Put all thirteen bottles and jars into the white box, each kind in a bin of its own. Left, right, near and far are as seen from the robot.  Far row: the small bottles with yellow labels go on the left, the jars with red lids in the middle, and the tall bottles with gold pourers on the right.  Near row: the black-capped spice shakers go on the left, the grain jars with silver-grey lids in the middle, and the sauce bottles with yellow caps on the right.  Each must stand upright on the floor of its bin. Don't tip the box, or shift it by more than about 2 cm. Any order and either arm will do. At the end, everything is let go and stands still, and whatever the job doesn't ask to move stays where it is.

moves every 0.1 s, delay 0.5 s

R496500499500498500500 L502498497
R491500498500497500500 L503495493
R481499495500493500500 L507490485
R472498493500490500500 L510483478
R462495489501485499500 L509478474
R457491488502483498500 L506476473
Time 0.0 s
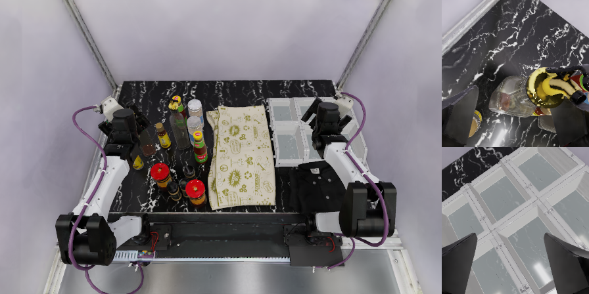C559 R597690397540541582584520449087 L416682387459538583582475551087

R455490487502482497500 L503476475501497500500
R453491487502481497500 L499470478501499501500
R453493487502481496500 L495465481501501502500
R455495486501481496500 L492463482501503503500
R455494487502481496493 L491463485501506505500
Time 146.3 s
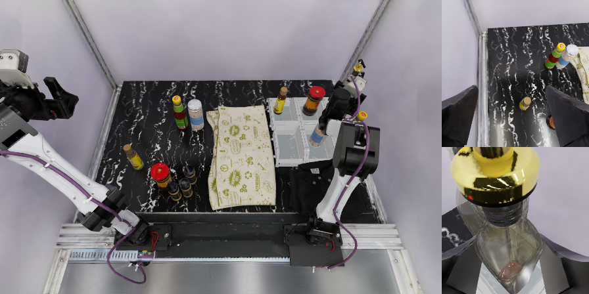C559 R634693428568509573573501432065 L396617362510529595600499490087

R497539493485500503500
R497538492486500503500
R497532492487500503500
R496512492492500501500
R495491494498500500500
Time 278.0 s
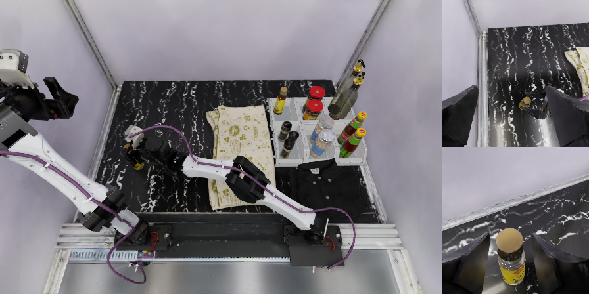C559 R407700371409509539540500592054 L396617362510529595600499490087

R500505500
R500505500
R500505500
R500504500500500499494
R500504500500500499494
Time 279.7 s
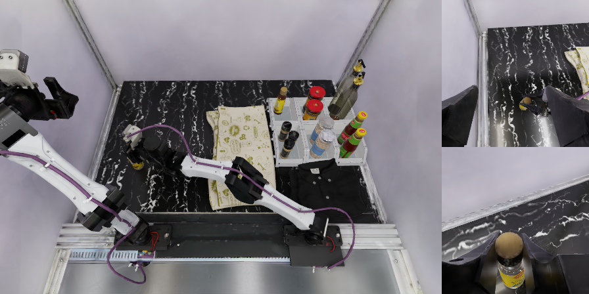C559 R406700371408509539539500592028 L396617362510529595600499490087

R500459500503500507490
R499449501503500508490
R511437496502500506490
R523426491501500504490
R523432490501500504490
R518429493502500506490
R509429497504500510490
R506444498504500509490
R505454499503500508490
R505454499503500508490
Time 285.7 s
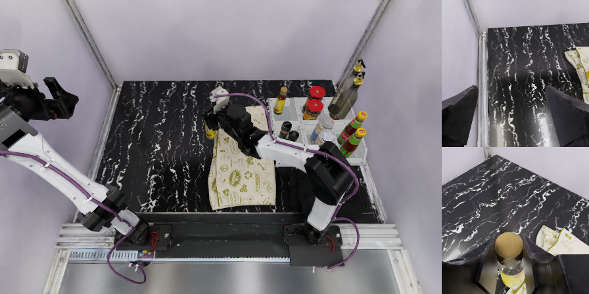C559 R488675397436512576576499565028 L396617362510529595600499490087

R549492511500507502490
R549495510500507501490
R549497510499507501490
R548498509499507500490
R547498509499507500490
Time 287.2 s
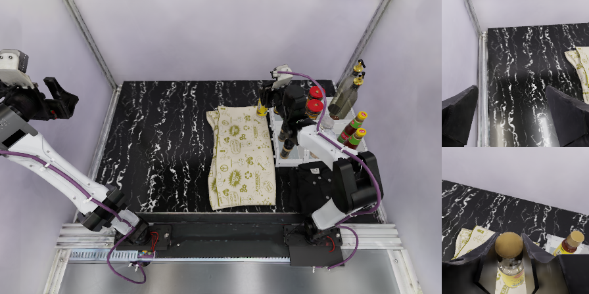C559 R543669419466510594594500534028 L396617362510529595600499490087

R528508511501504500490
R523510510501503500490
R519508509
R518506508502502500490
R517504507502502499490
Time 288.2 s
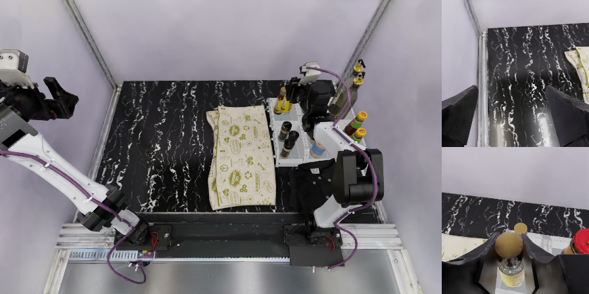C559 R568673426480511597598502520028 L396617362510529595600499490087

R511503505502502500490
R508502504
R507501503
R506501503
R506500502
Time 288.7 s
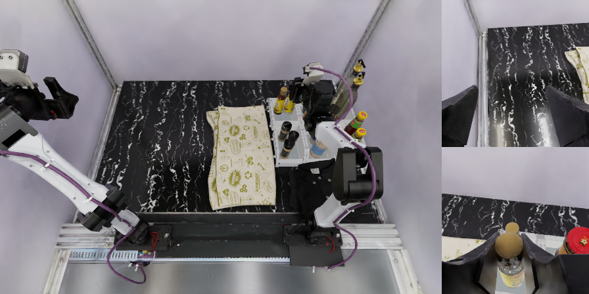C559 R571674427481511598598501519028 L396617362510529595600499490087

R506501502
R506501502
R505501502
R503502501
R500503500
R499503499
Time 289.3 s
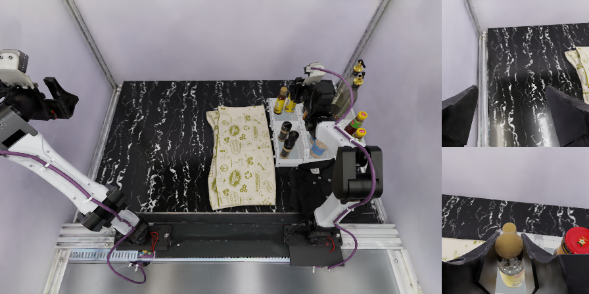C559 R572675427482511598598501518028 L396617362510529595600499490087

R499503499
R499504499
R499504499
R499504499
R499503499
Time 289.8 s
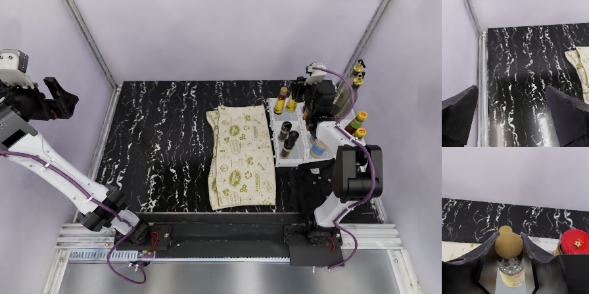C559 R573674428483509598599501517028 L396617362510529595600499490087

R500502499
hold
hold
hold
hold
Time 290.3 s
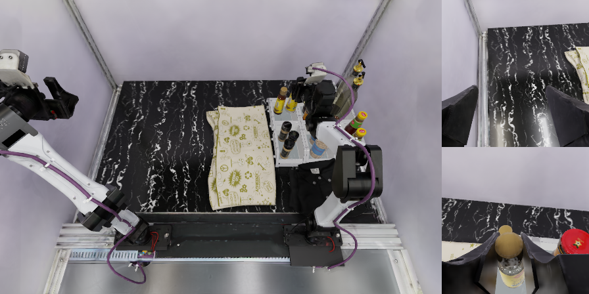C559 R573674428483509598599501517028 L396617362510529595600499490087

R500505501501500500490
R501510502502500500490
R501519502
R501525503503500500490
R501528502504500500490
R501527503505500500490
R501521503506500500490
R501514504507500500490
R501507504507500500490
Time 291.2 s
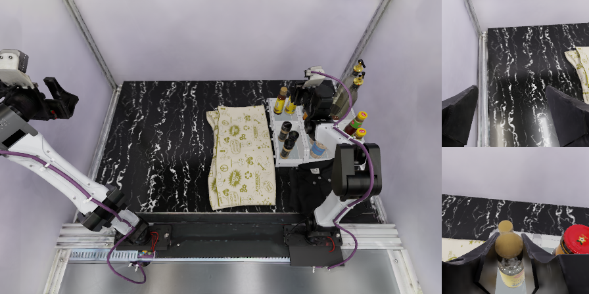C559 R573681428482510598598501518028 L396617362510529595600499490087

R501505503507500500490
R501510502505500500490
R501517501503500499490
R501519498498500499490
R502519495493501500490
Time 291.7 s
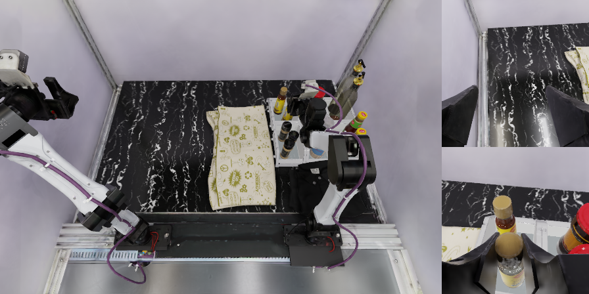C559 R573695428482511598598502518028 L396617362510529595600499490087

R502516495492501500524
R502516495492501500524
R502516495492501500523
R502515495492501500500
R502515495492501500500
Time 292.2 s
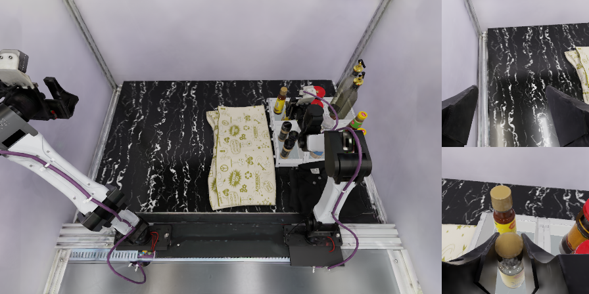C559 R573700428482508598598501518028 L396617362510529595600499490087

R502513495493501500500
R502509496495501500500
R502494494498501500500
R502480491502500500500
R503464486505500500500
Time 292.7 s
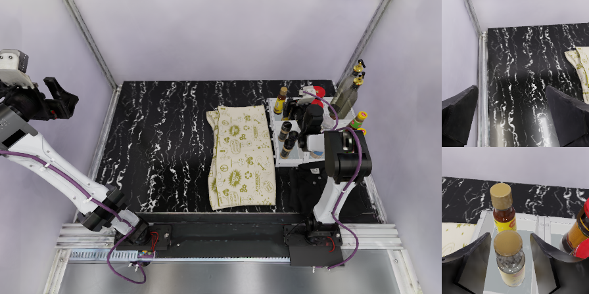C559 R573701428482511598598501518051 L396617362510529595600499490087

R504454483508500500500
R504455480506500500500
R504462477504500500500
R503475479
R502485481
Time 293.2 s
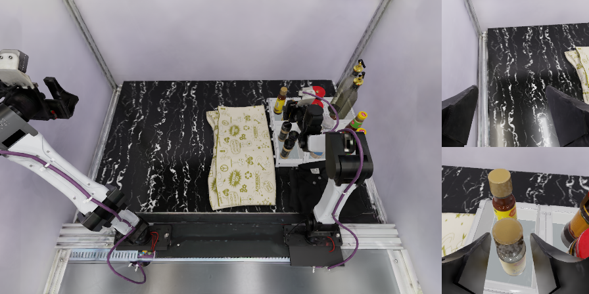C559 R573701425482515597598502518051 L396617362510529595600499490087

R500495486
R499500490497498500500
R498503494498498500500
R498503497
R498503499
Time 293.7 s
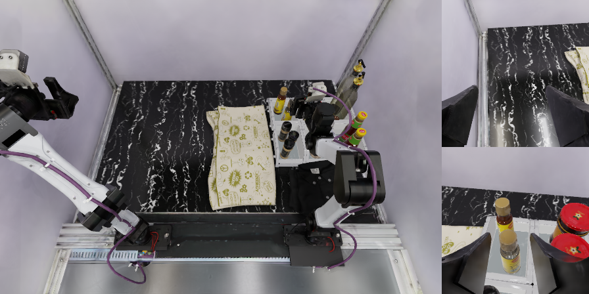C559 R576683417484506599599500516051 L396617362510529595600499490087

R498501499
R498500500
R498500500
hold
hold
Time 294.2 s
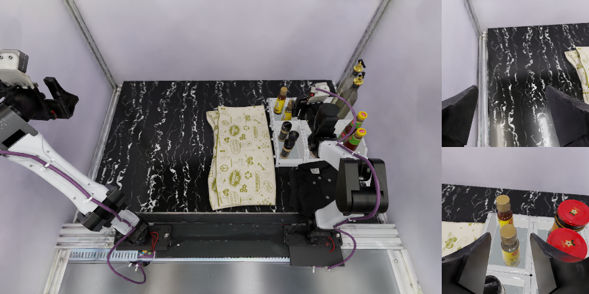C559 R576683415483509598599501517051 L396617362510529595600499490087

hold
hold
hold
hold
hold
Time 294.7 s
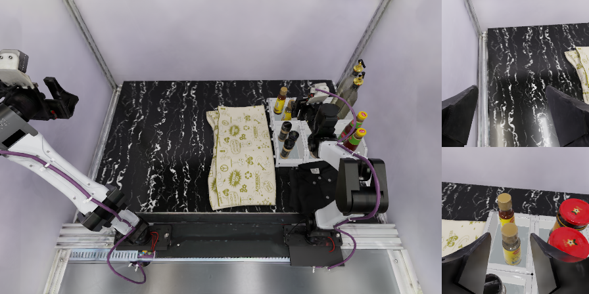C559 R576684415482509598598501518051 L396617362510529595600499490087

hold
hold
hold
hold
hold
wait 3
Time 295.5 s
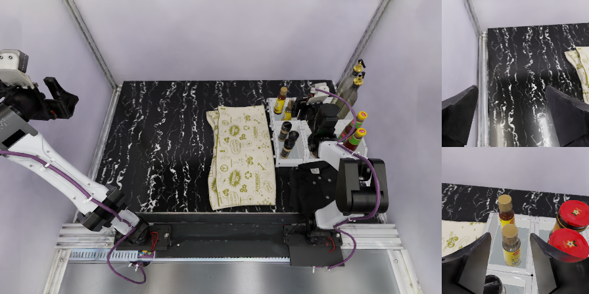C559 R576683415482508598598500518051 L396617362510529595600499490087

done
